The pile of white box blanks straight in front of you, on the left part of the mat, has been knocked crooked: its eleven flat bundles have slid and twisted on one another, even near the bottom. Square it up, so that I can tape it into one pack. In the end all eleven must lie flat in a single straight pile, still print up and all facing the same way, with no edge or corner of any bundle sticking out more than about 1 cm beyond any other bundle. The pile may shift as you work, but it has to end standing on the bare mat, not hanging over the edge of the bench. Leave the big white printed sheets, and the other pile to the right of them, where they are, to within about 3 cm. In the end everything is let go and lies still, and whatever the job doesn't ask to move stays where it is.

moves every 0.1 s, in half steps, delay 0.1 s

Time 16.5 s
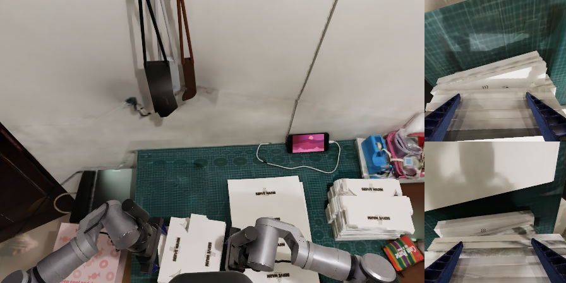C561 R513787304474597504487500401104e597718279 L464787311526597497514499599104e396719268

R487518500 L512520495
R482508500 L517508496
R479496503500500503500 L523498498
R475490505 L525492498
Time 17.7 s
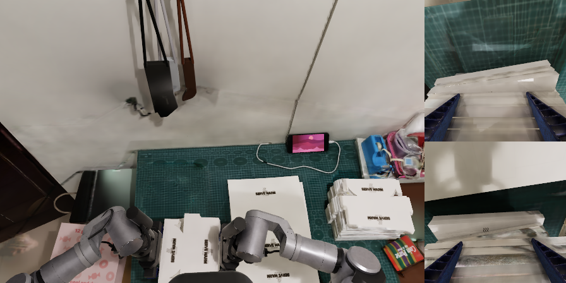C561 R509790307477597501497500400104e590720283 L464790308523597498503501600104e396721266

R464488508502488510500 L515490497502492491500
R464488508501490508500 L515490497502494491500
R465488507501490508500 L516490500502494494500
R466488505502490507500 L517490502502494494500e502510491
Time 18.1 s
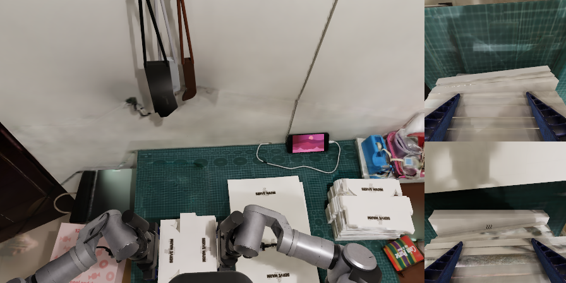C561 R507790309477597499504500400104e588720286 L462790307524597501496500600104e394721264

R465488504502492507500 L516490500502496494500e501512490
R465488504501490508500 L517492499504496493500
R465488504501490508500 L517492499504494493500
R465488504501492508500 L516492500501494493500
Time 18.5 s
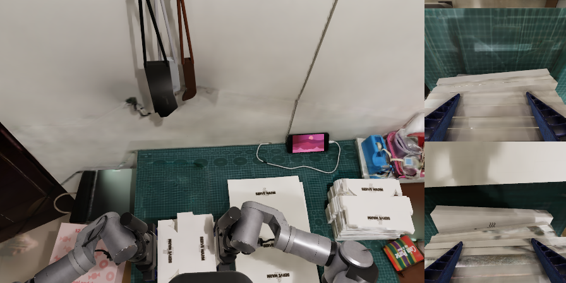C561 R506790311477597498509500400104e586719287 L461790307523597502491500600104e393722262

R465488501501490508500 L516492500501496493500
R463490503501490508500 L516492500502494494500
R465490501499490507500 L516492500502494494500
R463490500499490507500 L516492500504496493500
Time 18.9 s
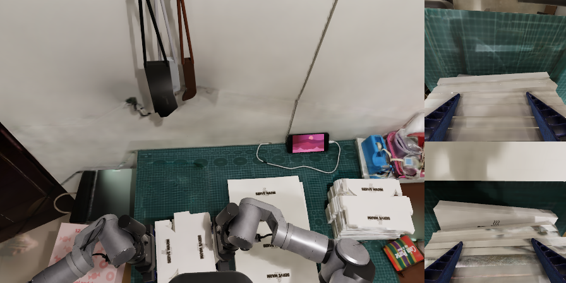C561 R505790313477597497513500401103e584719288 L460790306523597503486500599104e393722260

R464490498499490507500 L516492500504496493500
R467490495499494510500 L518492500502498494500
R471490494499496510500e491510498 L521492503502500494500
R471490494499496507500 L521492503502502494500
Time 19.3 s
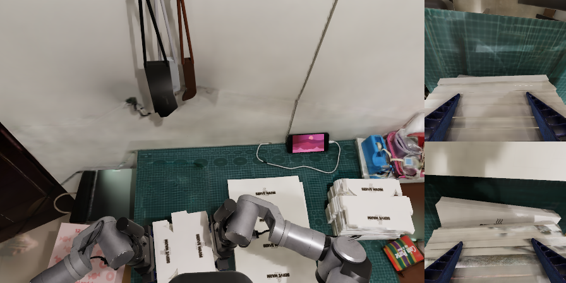C561 R504790314477597496517500401103e582719290 L459790306523597504483500599104e392722259

R472490492499496507500 L521492503502502494500
R471490491499498507500 L521492503502502494500
R471490491501498508500 L521492503502502494500
R472490492501496508500 L521492503502502494500
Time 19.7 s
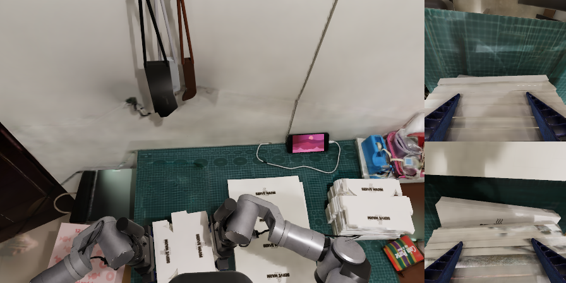C561 R504790314477597496517500401103e582720289 L459790306523597504483500599104e392722259

R472490492499496507500 L521492503502502494500
R471490491499498507500 L521492503502502494500
R468488494501494508500 L520490501502498494500
R466488497499492510500 L518490500502496494500
R479492497498494509500 L510494501501496493500
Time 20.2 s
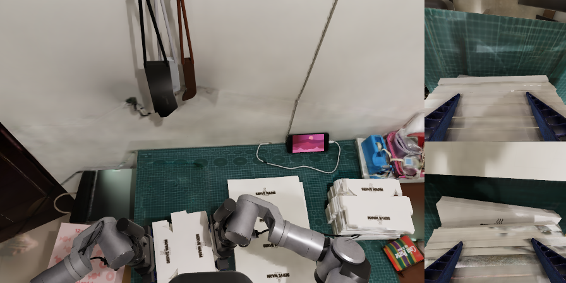C561 R504790314478597496517500402103e582720289 L459790306523597504482500598104e392722259

R491496498498498506500 L503498500502500494500
R498500499 L496502499501500496500
R507506501 L489508498
R514510502499500504500 L483512498501500496500
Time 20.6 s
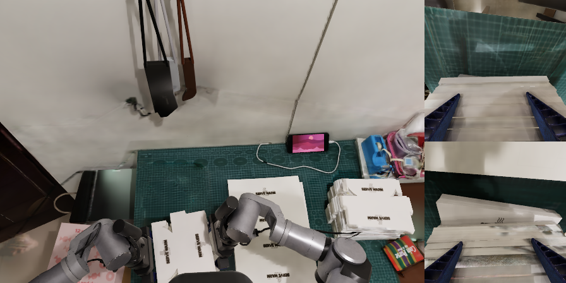C561 R503790314475597495520500402104e583720289 L459790305525597505481500598104e390722256

R516518503498502506500 L481520497500498494500
R511524502496502507500 L484524497500498494500
R507528501496500507500 L491528498501498493500
R506528500499500507500 L494528500501498493500
